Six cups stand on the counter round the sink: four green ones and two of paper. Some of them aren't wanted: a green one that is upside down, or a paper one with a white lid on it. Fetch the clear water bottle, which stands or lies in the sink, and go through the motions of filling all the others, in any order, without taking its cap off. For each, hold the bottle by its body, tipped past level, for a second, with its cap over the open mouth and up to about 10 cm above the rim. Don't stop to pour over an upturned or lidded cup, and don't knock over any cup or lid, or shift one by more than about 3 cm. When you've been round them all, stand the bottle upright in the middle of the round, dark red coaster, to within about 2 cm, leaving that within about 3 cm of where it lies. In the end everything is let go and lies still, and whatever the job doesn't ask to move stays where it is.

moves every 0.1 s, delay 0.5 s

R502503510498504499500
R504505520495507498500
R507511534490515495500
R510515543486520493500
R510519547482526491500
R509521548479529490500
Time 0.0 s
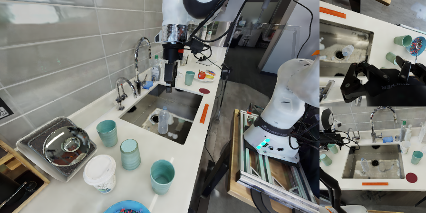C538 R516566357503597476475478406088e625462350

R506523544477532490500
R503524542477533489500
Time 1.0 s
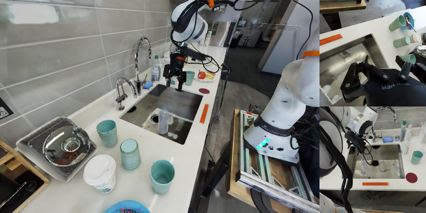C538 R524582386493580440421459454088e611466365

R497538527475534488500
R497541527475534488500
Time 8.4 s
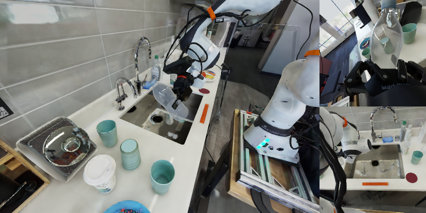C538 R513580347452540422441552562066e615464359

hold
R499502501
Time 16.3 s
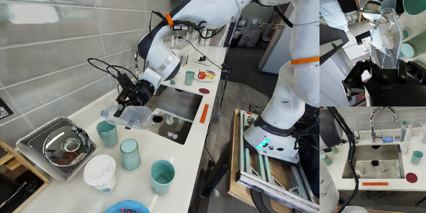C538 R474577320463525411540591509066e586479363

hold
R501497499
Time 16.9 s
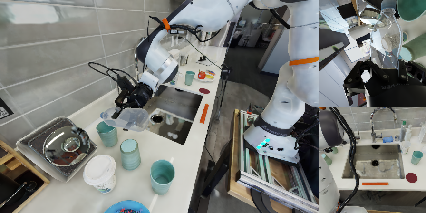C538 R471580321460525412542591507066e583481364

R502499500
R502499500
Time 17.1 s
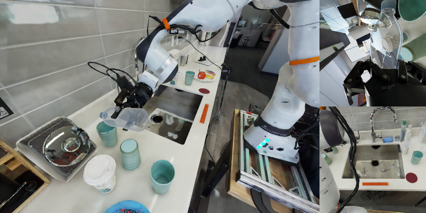C538 R471579320460524412541591507066e583481364

R502499500
R502499500
R502499500
R502499500
R502499500
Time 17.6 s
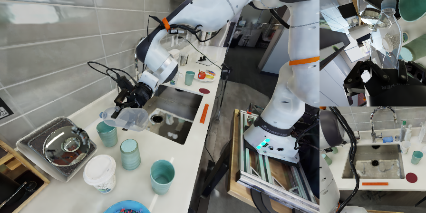C538 R471579320460524412541591507066e583481364

R503500500
R503500500
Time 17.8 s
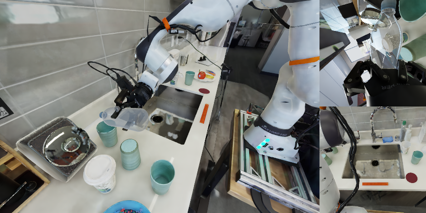C538 R471579320460524412541591507066e583481364

R503501500
R502501500
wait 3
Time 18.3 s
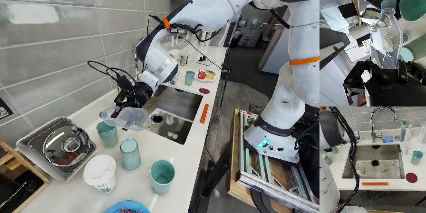C538 R471579320460524412540591507066e584481364

hold
R501497504502503504490
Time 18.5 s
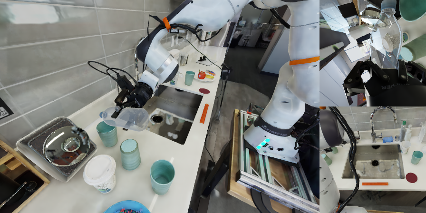C538 R471579320460525412541591507066e584481364

R502495508504505508490
R504489516508507514490
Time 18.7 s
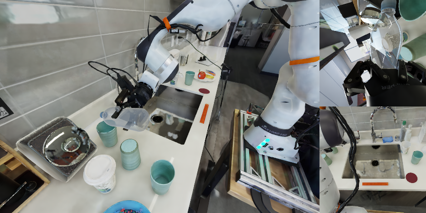C538 R472579320460525412541591507066e584481364

R508484522511508519490
R513477533515510523490
R518472542517512526490
R525467556516514522490
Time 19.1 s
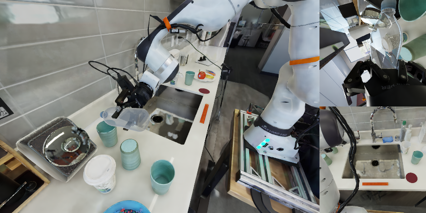C538 R471579321459525412539592508066e584481364

R531463566513515517490
R535463574508515510490
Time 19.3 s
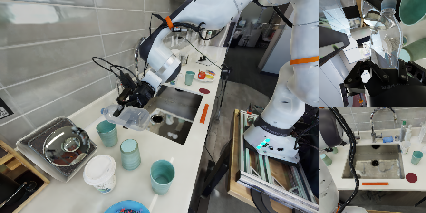C538 R472578323454525415533594511066e586479364

R537464578504516506490
R537468579501516503490
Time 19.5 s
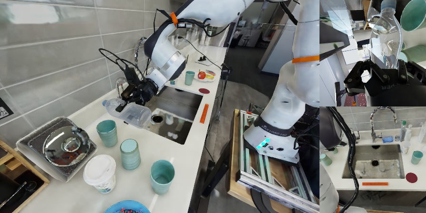C538 R473575330445526420519596518066e592475363

R537471577499515502490
R537476576498514502490
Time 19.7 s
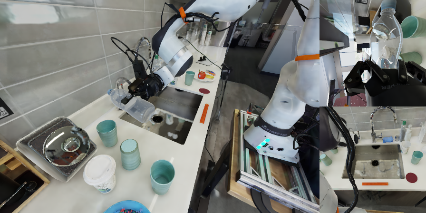C538 R476571339437526427511596525066e599471362

R536479576498513501490
R536484576497512501490
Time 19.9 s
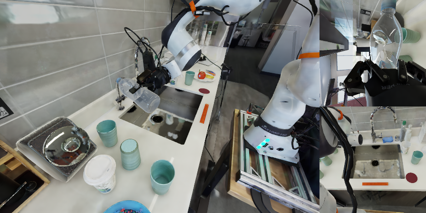C538 R480568348432527432510596528066e605468361

R536487576497511500490
R535491576496511500490
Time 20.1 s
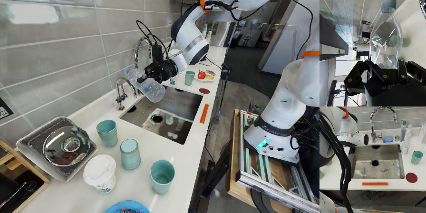C538 R486563365424527441512595529066e613465360

R534494577496511500490
R533497577496511500490
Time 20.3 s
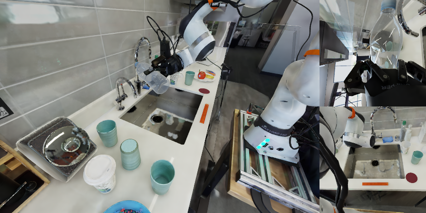C538 R490561375420527446513595528066e616464360

R533501578496511500490
R531507580496511499490
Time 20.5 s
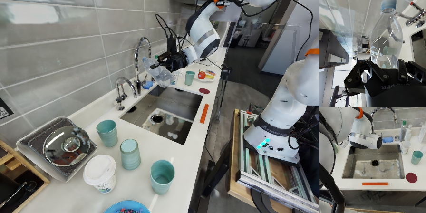C538 R496559387416526453514595528066e620463360

R529512582496511499490
R526518584497510499490
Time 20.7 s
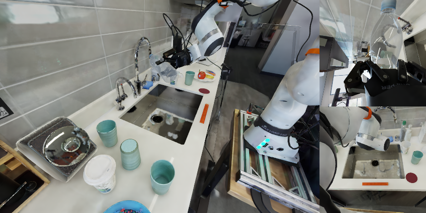C538 R503558403412526461516595527066e622463362

R525523585497510500490
R523530585494510499490
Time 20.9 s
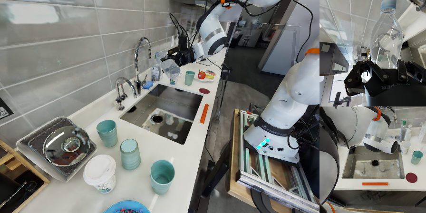C538 R508558412409526466517595525066e623463363

R523535584491510499490
R519536578481510498490
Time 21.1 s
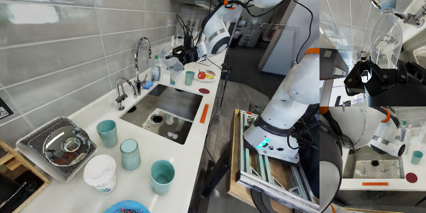C538 R514559423407525473519595524066e624463365

R515536572473510497490
R509532560468509498490
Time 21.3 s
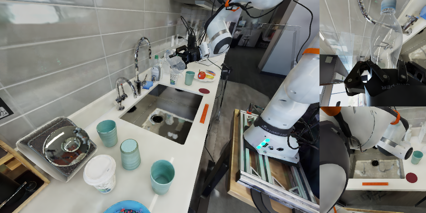C538 R519560435405525481521595521066e623464368

R505528551467507498490
R500522538471505499490
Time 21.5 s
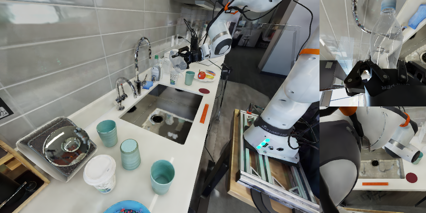C538 R525564446404526487523595518066e621466373

R498517530474504499490
R496511520482501500490
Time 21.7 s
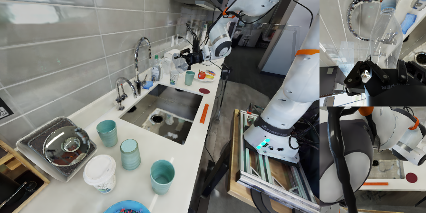C538 R530569457404526491526596509066e618469379

R495506514489500500490
R495504510494499501490
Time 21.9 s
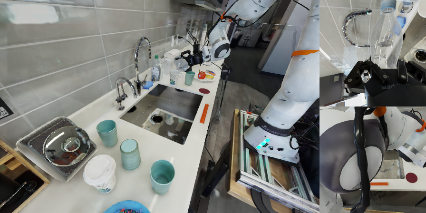C538 R533573465404527493527596493066e615472385

R495502508496498501490
R495502507496498501490
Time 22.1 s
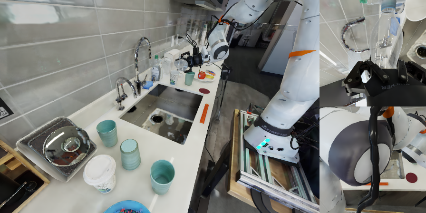C538 R534576469404526493527594479066e614475390

R496502507497498501490
R497503506497498500490
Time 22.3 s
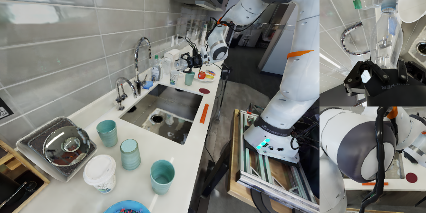C538 R534578472404526492527592470066e613477392

R498504504
R499503502
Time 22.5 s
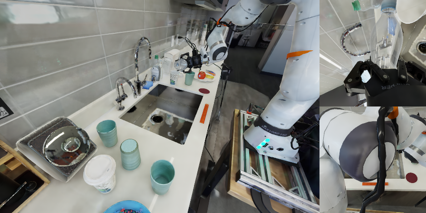C538 R534578472404526492527591470066e612477392

R499502499
R500500498
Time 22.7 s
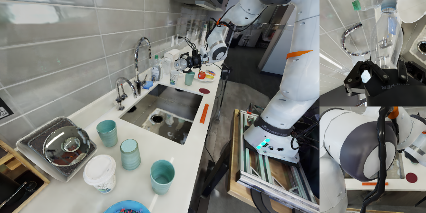C538 R533577473404525491526591468066e612478393

R501499497
R501498497
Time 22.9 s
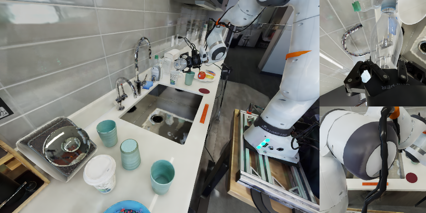C538 R533578473404525491526591468066e611478394

R501498497
R500498498
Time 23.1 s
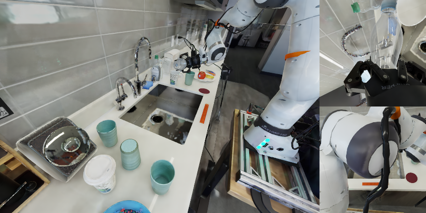C538 R532578474404525490526591467066e611479395

R500498498
R500498498
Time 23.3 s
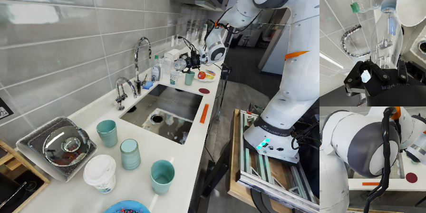C538 R532579474404525490527590467066e611480395

R501498498
R501498499
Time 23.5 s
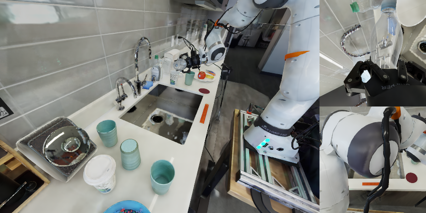C538 R533579474404525489527590467066e611480395

R501498499
R501499498
R501499498
R501500498
R501501498
hold
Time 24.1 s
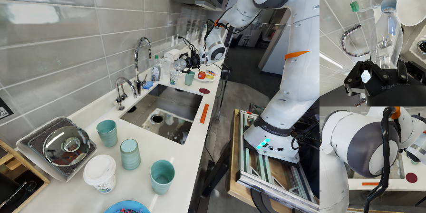C538 R532579474404525489527590467066e611480395

hold
hold
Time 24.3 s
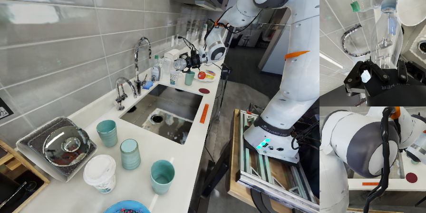C538 R532578474404525489527591467066e611479395

hold
hold
